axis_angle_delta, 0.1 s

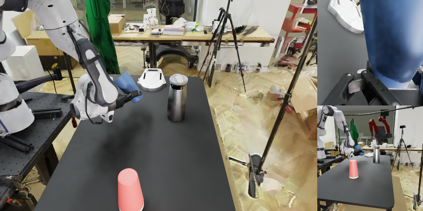R 501 243 120, 48 83 -28, 72 -20 66, 63. Camera 744 -618 717, -12 79 -60, 99 15 1

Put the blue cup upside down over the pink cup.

position: 1.6 -8.6 5.4; rotation: -0.27 -0.96 0.04 23.0; gripper: 2.3
